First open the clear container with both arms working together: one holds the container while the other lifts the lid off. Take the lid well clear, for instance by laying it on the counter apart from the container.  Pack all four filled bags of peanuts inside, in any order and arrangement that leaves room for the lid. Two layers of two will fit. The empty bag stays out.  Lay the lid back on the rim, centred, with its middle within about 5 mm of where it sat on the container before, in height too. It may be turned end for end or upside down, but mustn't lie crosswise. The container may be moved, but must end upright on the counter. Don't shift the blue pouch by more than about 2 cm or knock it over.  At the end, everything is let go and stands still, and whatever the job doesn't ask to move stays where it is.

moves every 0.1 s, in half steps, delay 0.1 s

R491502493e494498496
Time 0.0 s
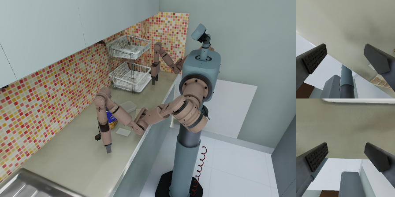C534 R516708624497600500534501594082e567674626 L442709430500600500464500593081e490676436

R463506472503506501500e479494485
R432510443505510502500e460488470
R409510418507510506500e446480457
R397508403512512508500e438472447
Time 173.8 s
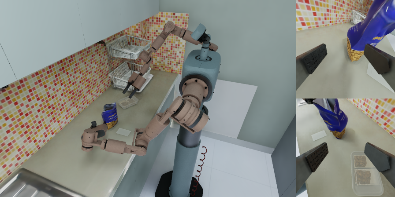C534 R457696550444571456439501579081e539578600 L415714485492537593595475518082e492688410

R506492510503498497500
R503494507
Re503496501
Re503502512
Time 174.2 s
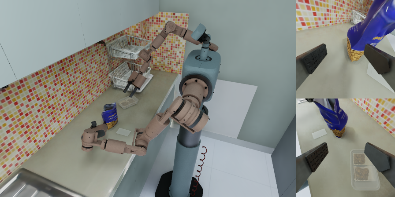C534 R458695552446572457438501579081e539575596 L415714485492537593595475518082e492688410

hold
hold
hold
hold
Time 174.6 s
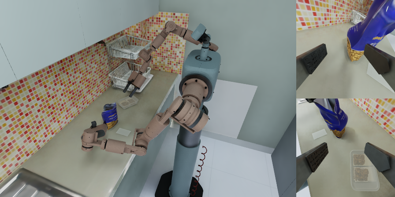C534 R458695552446572457438501578081e540575597 L415714485492537593595475518082e492688410

hold
hold
hold
hold
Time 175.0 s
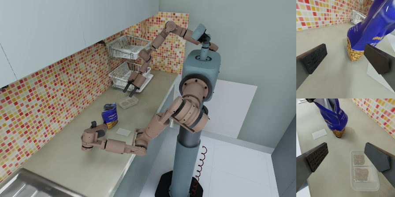C534 R458695552446572457438500578081e540575597 L415714485492537593595475518082e492688410

hold
hold
hold
hold
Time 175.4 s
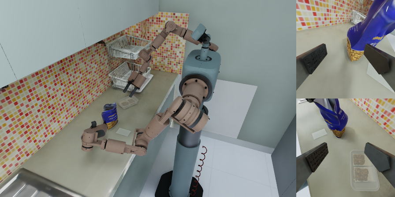C534 R458695552446572457438500578081e540575597 L415714485492537593595475518082e492688410

hold
hold
hold
hold
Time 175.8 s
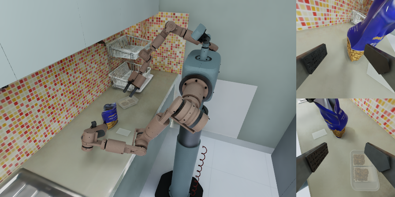C534 R458695552446572457438500578081e540575597 L415714485492537593595475518082e492688410

done
